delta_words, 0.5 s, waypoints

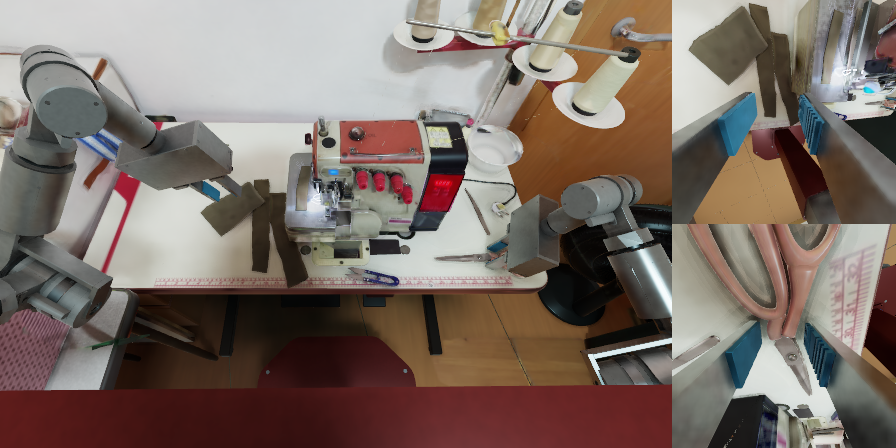R 368 693 303, -21 98 7, -32 0 -95, 38. L -213 499 352, 30 94 15, 95 -30 2, 38. Base. Head 0 60. Camera 709, 0 87 49, 100 0 0

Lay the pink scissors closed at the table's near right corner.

R left 3 up 13 near 3 tipaway 0 close 3 L right 0 close 1 B500500500 E500499
